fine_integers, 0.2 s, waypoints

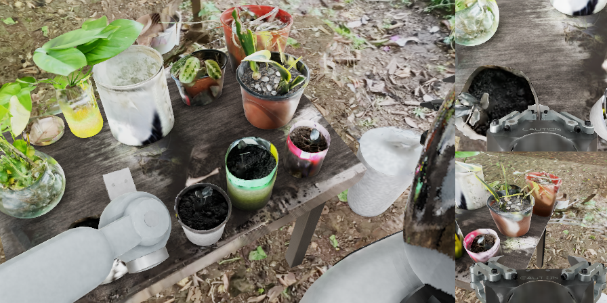R 413 -432 256, 72 33 -61, 41 -91 -1, 101. L 415 251 99, 45 9 -89, 6 -100 -6, 4. Camera 5 201 863, 56 -22 -80, -37 -93 0
41295,-43235,25621,-26042,-5505,-12760,10100,41453,25148,9936,-29817,-728,-7069,406

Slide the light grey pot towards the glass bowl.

41295,-43235,25621,-26042,-5505,-12760,10100,43796,27756,10115,-29622,-884,-7326,0
